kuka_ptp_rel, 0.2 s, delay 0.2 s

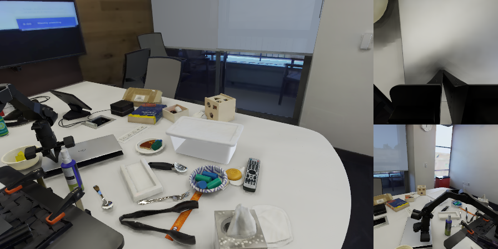R joints 39 152 106 -39 0 -20, 379 307 51, 7 5 -100, 86 -51 4, 0. Camera -40 -629 620, 77 46 -44, 50 -87 -4

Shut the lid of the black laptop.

PTP_REL {A1 -0.12, A2 0.94, A3 -0.12, A4 1.06, A5 -0.01, A6 -0.11}
